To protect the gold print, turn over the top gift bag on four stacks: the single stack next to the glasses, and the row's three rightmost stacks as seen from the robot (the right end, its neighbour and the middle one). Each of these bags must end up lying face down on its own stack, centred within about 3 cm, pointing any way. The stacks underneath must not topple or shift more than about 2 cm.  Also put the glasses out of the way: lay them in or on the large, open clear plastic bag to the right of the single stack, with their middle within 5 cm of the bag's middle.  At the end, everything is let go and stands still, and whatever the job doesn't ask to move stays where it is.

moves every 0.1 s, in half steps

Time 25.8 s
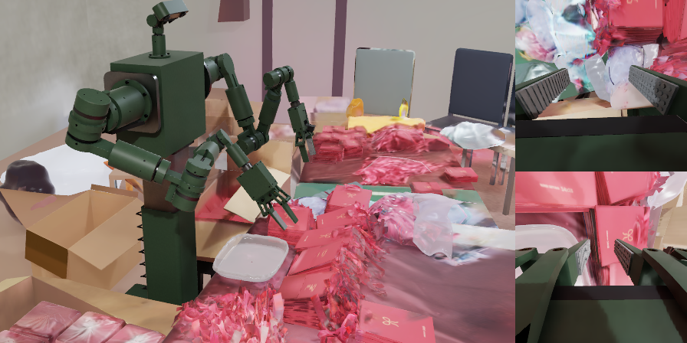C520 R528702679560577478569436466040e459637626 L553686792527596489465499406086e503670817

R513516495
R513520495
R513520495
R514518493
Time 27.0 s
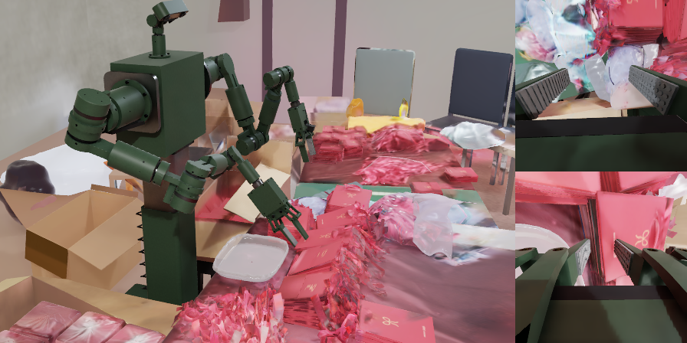C520 R536715676560577477569436466040e458638627 L553686792527596489465499406086e503670817

R482508496
R479506501
R479506506
R486500503495500487500
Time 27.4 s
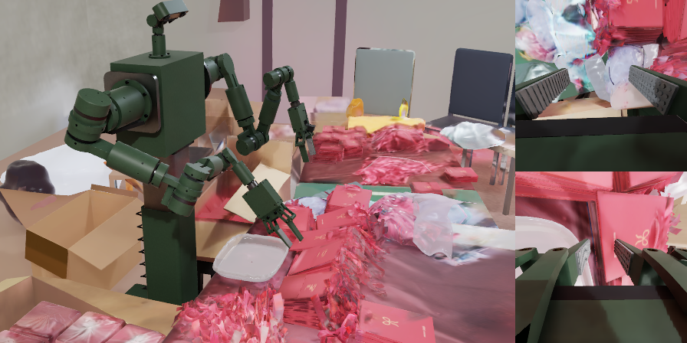C520 R532715677562575476567434466040e457640626 L553686792527596489465499406086e503670817

R496492500490500474500
R505490496487496471500
R513488495487494471500
R516490492485496471500
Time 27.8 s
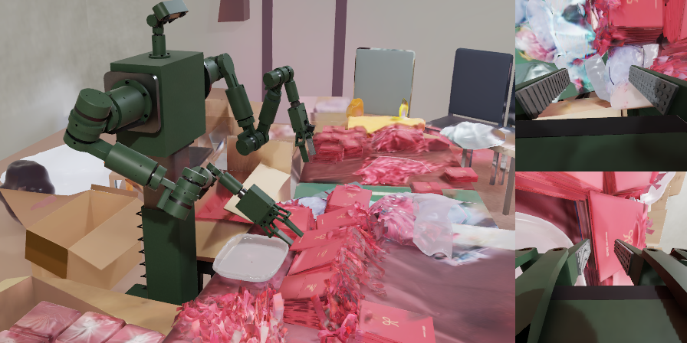C520 R534713676576559472553419474040e456644628 L553686792527596489465499406086e503670817

R516492490483496472500
R506486498487496481500
R497480503491498488500e486520507
R497476503494498489500e484522504
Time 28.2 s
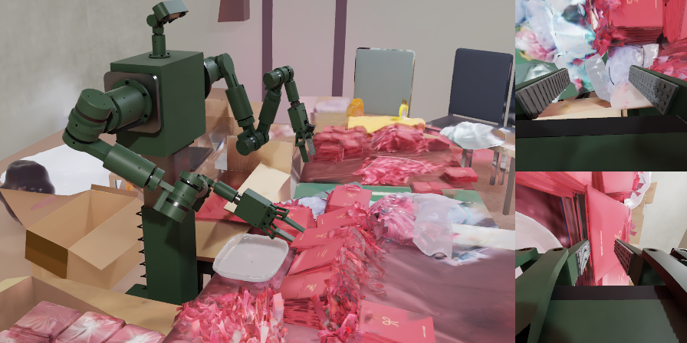C520 R535709675585541469538409484040e453648632 L553686792527596489465499406086e503670817

R494478502494498489500
R497478503494498489500
R499478503492498490500
R499476503491500488500
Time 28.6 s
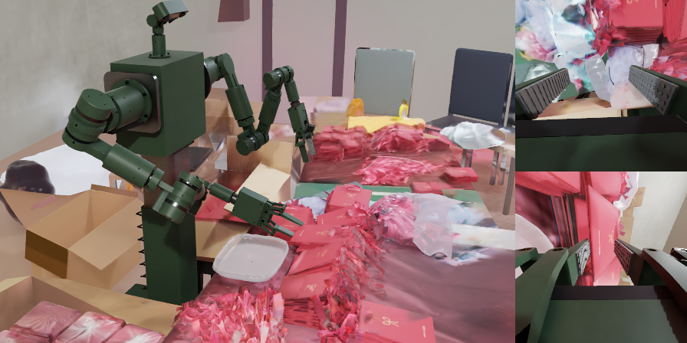C520 R535704675589534468532406489040e452649633 L553686792527596489465499406086e503670817

R499476503494500489500
R497476503494498489460
R497476503493498488460
R497476503497500491473e492510503
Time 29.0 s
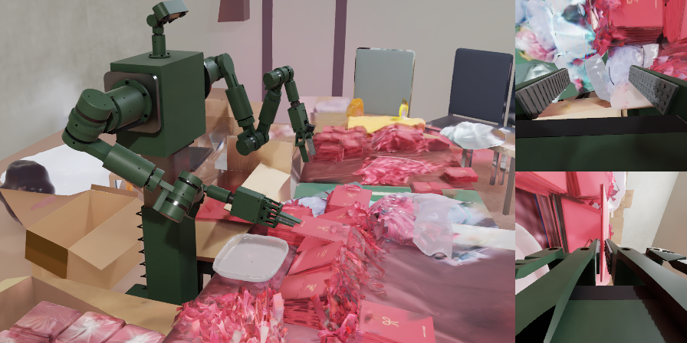C520 R534698676592523467522403495005e452649635 L553686792527596489465499406086e503670817

R499476503500500494493e495508498
R502480499
R504478499
R502476499506502498500
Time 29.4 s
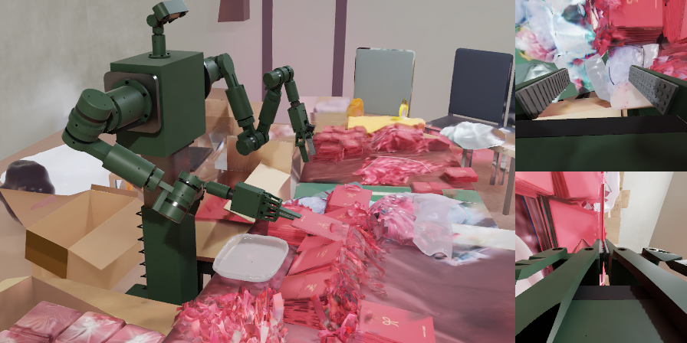C520 R534693676592521467520402493002e452649634 L553686792527596489465499406086e503670817

R502474499511502496499
R502474499523504492499
R500476500532508488499
R500476500532508488499
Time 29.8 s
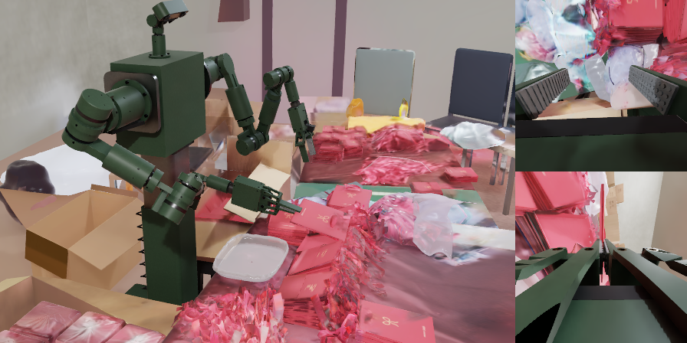C520 R535687676592521467512404474002e452650633 L553686792527596489465499406086e503670817

R500476500532508488499e485518488
R500476500534508488499e484520491
R499478498534508489499
R499476498533506490499
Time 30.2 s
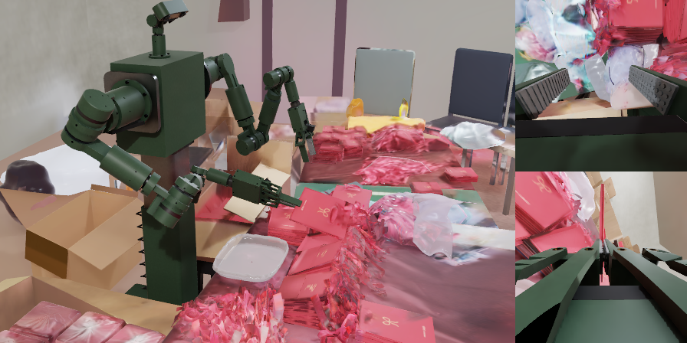C520 R535681676592521467501414449002e449652631 L553686792527596489465499406086e503670817

R500476500534506488499
R500476500534508488499
R498476501534508488499
R498476501523506492499
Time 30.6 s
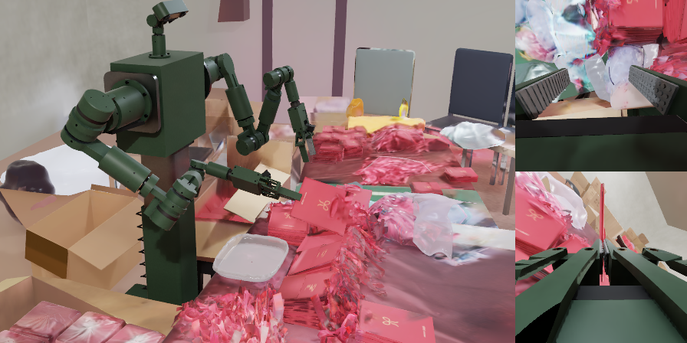C520 R535676676592521467490429430002e448654630 L553686792527596489465499406086e503670817

R500476500509502497499
R501486502
hold
hold
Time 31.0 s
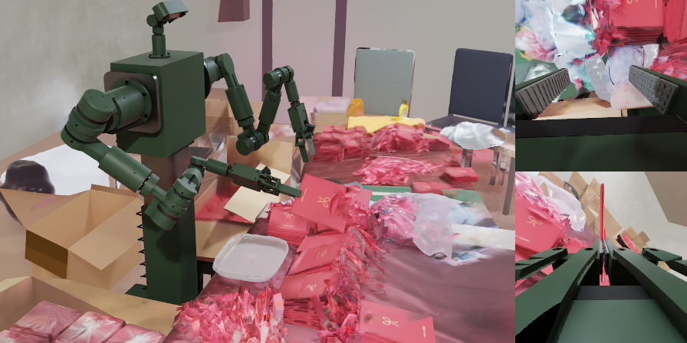C520 R535673676592521467489432428002e448654630 L553686792527596489465499406086e503670817

hold
R500500500539510485499
R500500500578518474499
R499504498583518471499
R499504498583520470499
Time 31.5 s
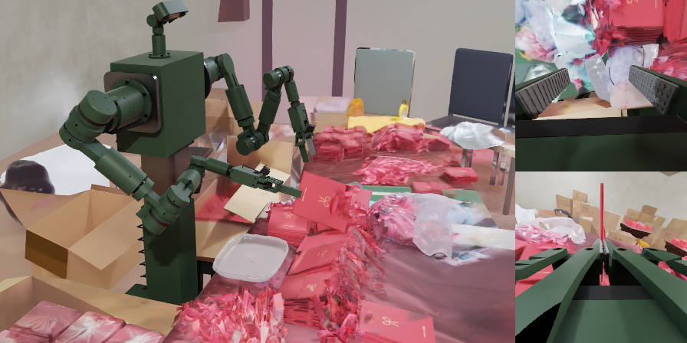C520 R535673676592520467472476407002e443659631 L553686792527596489465499406086e503670817

R497504499581518472499
R498502501581518472499
R499502498583520471499
R498502501583518471499
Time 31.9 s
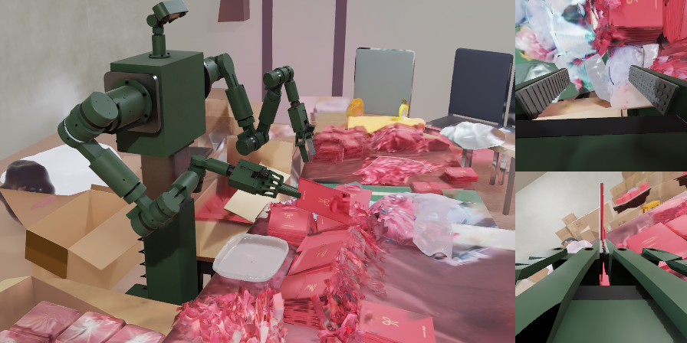C520 R535673676592521467461553425002e434666634 L553686792527596489465499406086e503670817

R500514500558514479499
R501526497534510488499
R502526499530508489499
R500526500530508489499
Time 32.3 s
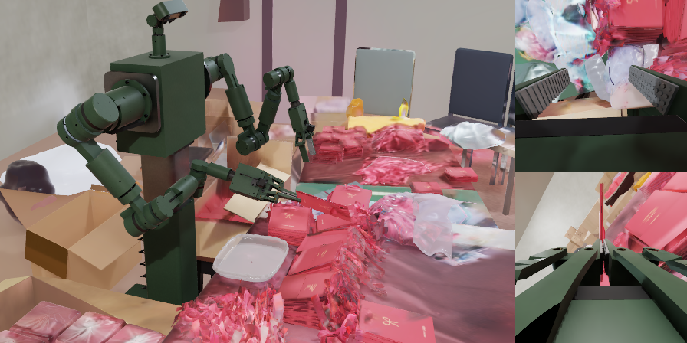C520 R535678675592520466464577448001e430669635 L553686792527596489465499406086e503670817

R500526500532508488499
R502526499530508489499
R502526499530508489499
R500524500532508488499
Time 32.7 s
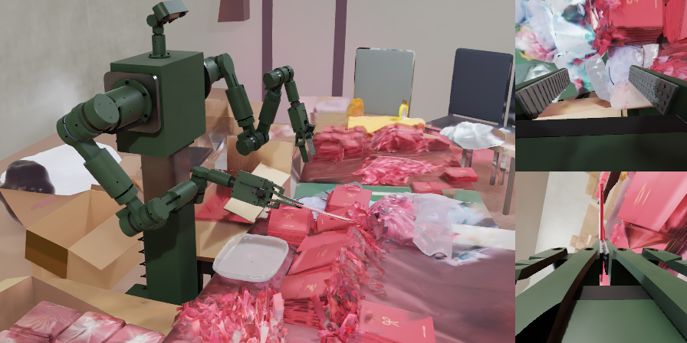C520 R536683675592520465469591472001e426671637 L553686792527596489465499406086e503670817

R500526500530508489499
R502526499530508489499
R502524499530508489499
R503526501532506488499
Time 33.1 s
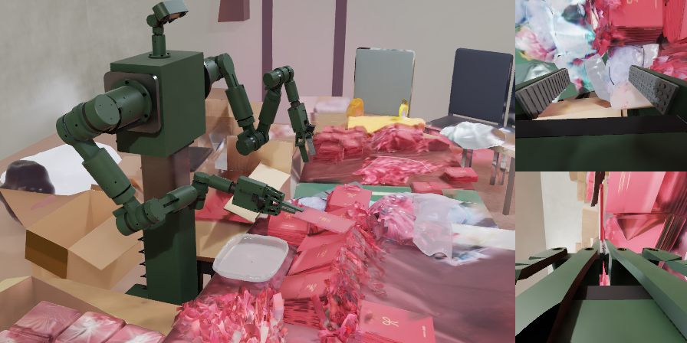C520 R536689675591521465477597497001e424672639 L553686792527596489465499406086e503670817

R503526501523504494499
R501526497514504497499
R502524499512502508540
R502522499509500524540
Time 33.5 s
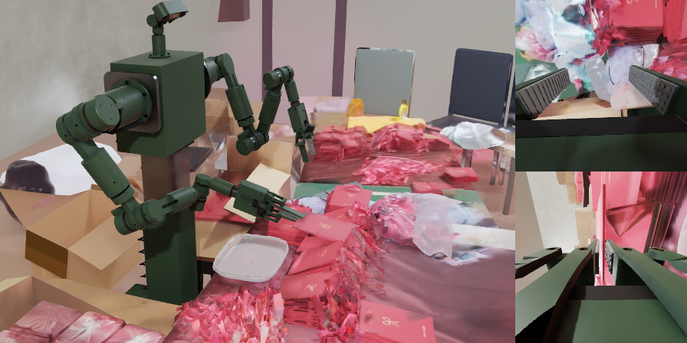C520 R537695675589528465473596509019e423672640 L553686792527596489465499406086e503670817

R506520498510500526531
R509522497512502526512
R511522496510502526500
R512522498509500524500
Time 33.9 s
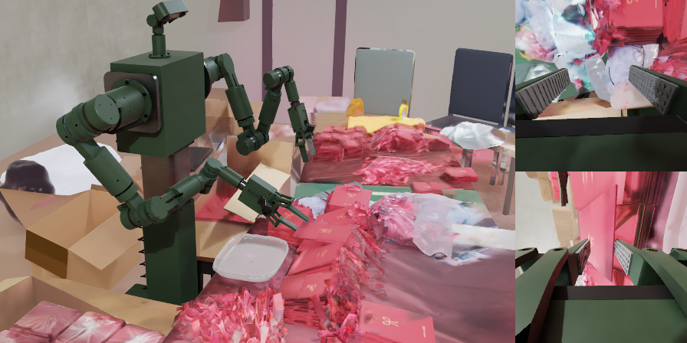C520 R538699674582547467456588516039e425671641 L553686792527596489465499406086e503670817

R508512499507500512500
R506512498507500514500
R506522498509500524500
R508520499510500526500
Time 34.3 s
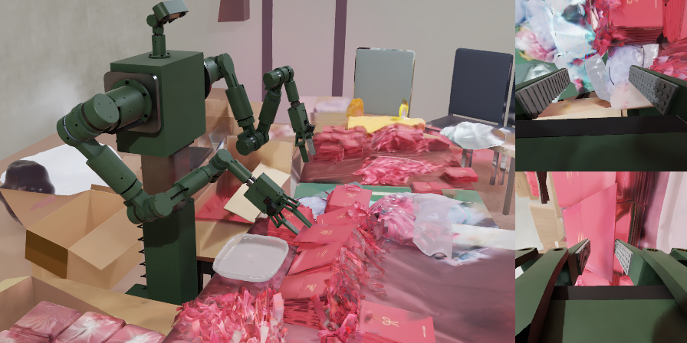C520 R540705674572563471441578522039e429668643 L553686792527596489465499406086e503670817

R508520499510500526500
R495514504505500513500
R484510508
R477508508
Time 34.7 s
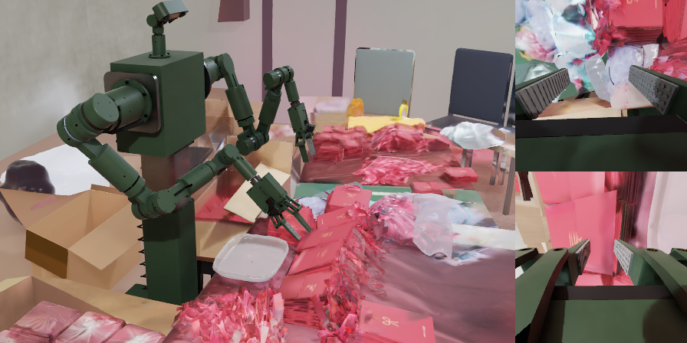C520 R538707675566570473435572524039e431667645 L553686792527596489465499406086e503670817

R476502509
R484490508500492500507
R489480506500484500507e497506469
R489480504501480502506
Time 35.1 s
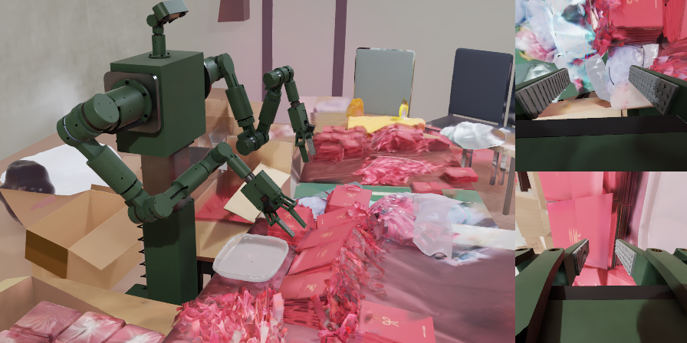C520 R534705676568570479432571519044e429669641 L553686792527596489465499406086e503670817

R491478503499476503500
R488490509498474501500
R485502516498474501500
R483508517499472503500
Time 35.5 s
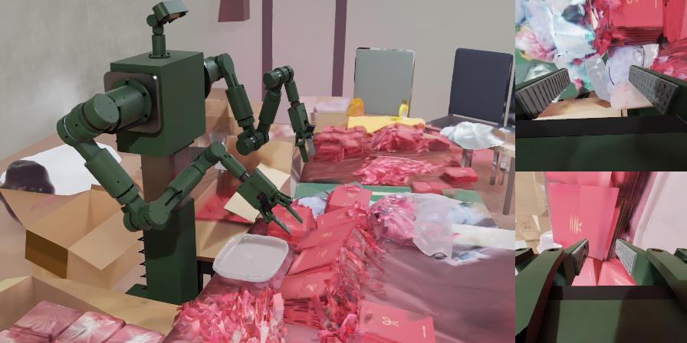C520 R532703679570571493429571504044e426671632 L553686792527596489465499406086e503670817

R483508517499470503500
R482508515499468503500
R483506517499468503500
R484506514498468501500
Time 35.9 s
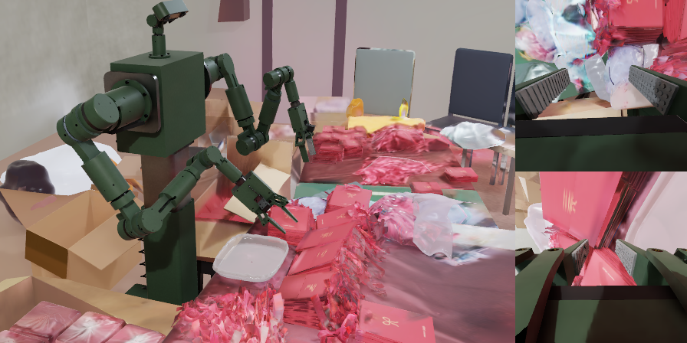C520 R528704684569572510430569485044e424672622 L553686792527596489465499406086e503670817

R485506516498466501500
R484508514499466503500
R484506514499466503500
R484506514499466503500
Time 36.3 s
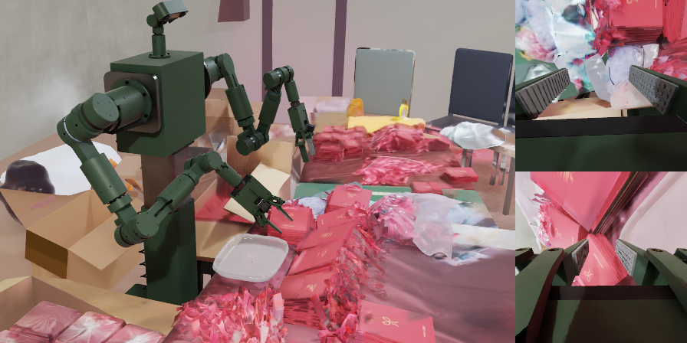C520 R524706688563573526434568468044e423670612 L553686792527596489465499406086e503670817

R486506514499466503500
R493502505498482501500
R493502505498482501500
R488504513498472501500
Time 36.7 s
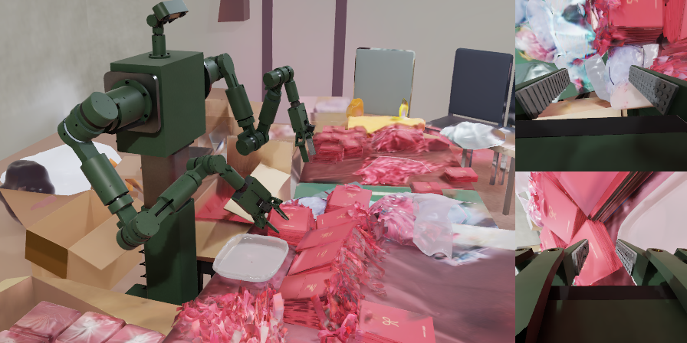C520 R521707691555574538442567454044e425667605 L553686792527596489465499406086e503670817

R493502505500480500500
R495494504501476502500
R497488503499468503500
R501480497498466501500
